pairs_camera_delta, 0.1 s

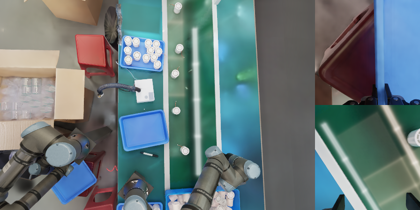R 413 330 1061, -12 7 99, -87 -49 -7, 87. L -791 549 1357, 12 39 91, 57 73 -38, 13. Camera 1242, 12 -7 -99

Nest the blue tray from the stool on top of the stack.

R: position x=+0 y=+0 z=+0 grip=-1 | L: position x=-3 y=+28 z=-28 rotation rx=-0.5 ry=+0.3 rz=-4.1 grip=-13
